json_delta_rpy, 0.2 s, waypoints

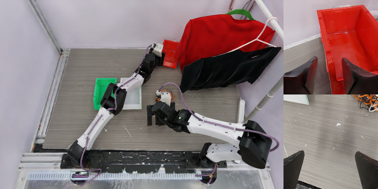R 196 -71 90, 60 28 -75, 21 -96 -18, 89. L 635 -113 68, 88 -47 -9, -47 -88 0, 42. Camera -165 2 961, 50 0 -87, 0 -100 -1

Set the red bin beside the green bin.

{"right": {"position": {"x": 0.2, "y": -0.6, "z": 0.4}, "rotation": {"roll": 0.0, "pitch": 0.0, "yaw": -0.2}}, "left": {"position": {"x": 0.0, "y": 2.0, "z": 2.0}, "rotation": {"roll": -0.2, "pitch": 0.1, "yaw": 0.0}, "grip": 0.00}}
